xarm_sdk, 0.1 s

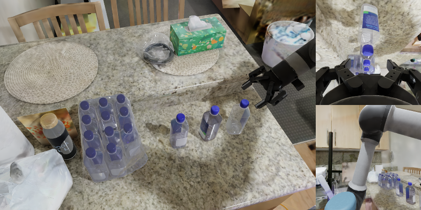R 536 -162 209, 23 71 -66, -95 31 1, 85. Camera 262 420 857, 52 -35 -78, -57 -82 0
arm.set_servo_cartesian([535.6, -162.0, 208.9, 179.2, 48.5, -108.6])
arm.set_gripper_position(847)

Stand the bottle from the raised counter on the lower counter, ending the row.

arm.set_servo_cartesian([529.8, -180.6, 243.6, 180.3, 48.2, -107.8])
arm.set_gripper_position(849)
